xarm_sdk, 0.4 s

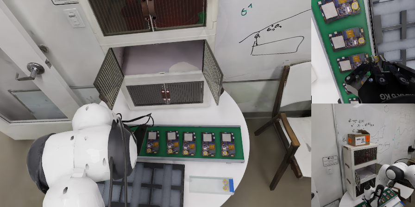R 513 136 104, -2 -12 -99, -99 10 0, 20. Camera 166 -185 1166, 50 20 -84, 14 -98 -15
arm.set_servo_cartesian([513.3, 136.3, 104.2, 179.8, -7.0, -96.0])
arm.set_gripper_position(191)

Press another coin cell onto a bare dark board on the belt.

arm.set_servo_cartesian([545.5, 170.7, 78.8, 179.8, -8.3, -85.6])
arm.set_gripper_position(4)
